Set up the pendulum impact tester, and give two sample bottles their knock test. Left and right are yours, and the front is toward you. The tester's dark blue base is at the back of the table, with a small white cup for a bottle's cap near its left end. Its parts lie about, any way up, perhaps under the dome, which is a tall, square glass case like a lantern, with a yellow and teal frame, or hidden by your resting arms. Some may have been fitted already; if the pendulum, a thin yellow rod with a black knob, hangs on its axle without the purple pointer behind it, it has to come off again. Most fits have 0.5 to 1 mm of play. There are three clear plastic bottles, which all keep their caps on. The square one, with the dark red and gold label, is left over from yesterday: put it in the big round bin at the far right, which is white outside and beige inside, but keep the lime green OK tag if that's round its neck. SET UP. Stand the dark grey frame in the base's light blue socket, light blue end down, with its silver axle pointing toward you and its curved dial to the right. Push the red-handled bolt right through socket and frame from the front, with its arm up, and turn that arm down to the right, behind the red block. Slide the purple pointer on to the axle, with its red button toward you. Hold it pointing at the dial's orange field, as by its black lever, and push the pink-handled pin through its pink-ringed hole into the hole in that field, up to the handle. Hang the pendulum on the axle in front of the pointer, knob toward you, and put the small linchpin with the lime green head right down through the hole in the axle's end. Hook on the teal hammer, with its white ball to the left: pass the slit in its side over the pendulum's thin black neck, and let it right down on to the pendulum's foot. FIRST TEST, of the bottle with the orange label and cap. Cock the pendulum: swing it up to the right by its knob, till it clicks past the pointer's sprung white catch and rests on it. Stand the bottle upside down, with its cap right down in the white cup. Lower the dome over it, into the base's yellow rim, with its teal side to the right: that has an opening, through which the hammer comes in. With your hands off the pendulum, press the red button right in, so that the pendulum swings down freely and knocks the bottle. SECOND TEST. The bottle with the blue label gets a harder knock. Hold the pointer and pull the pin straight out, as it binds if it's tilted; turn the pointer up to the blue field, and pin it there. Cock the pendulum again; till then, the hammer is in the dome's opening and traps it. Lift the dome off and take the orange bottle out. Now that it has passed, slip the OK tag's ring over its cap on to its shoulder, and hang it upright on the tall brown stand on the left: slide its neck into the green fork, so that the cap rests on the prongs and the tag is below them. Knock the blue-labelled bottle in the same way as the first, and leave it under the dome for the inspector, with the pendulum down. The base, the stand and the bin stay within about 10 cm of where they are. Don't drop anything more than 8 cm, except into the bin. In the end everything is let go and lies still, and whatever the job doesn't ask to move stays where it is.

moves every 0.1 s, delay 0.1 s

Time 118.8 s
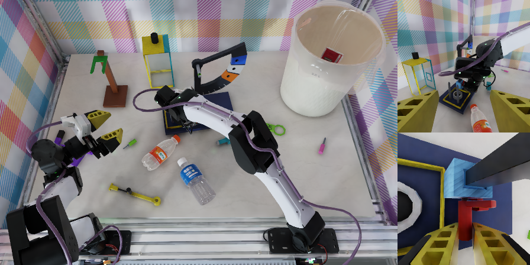C559 R498727400528580554589457517014 L442675364578494562562496421063

R497498515505500503490
R497498515505500503490
R497498515505500503490
R497498515505500503490
R497498515505500503490
R497498515505500503490
R497498515505500503490
R497498515505500503490
R497498515505500503490
R496498515505500503490
R497499511506500502490
R498500507507500501490
R498501505507500501490
R499502502508500501490
R500501498506500500490
R500500498504500501490
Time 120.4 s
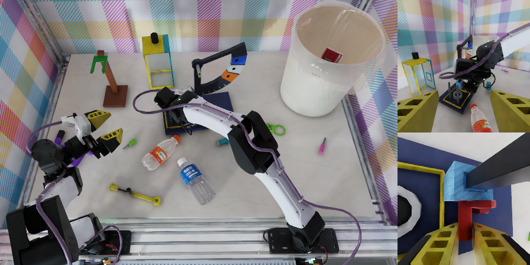C559 R498728401528577558589456515014 L442675364578494562562496421063

hold
R499499500
R499499502
R499499504
R498499506
R498499506
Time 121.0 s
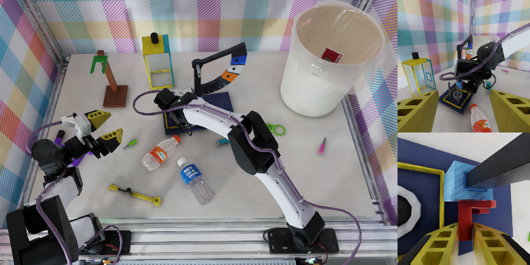C559 R498728401529576558588456515015 L442675364578494562562496421063

R498499506
R498499506503501502490
R498499506503501502490
R498499505503501502490
R498499506503501502490
R498499506503501502490
R498499506503501502490
R498499506503501502490
R498499505503501502490
R498499505503501502490
R498499506503501502490
R498499505503501502490
R498499503502500501514
R499499501501500501514
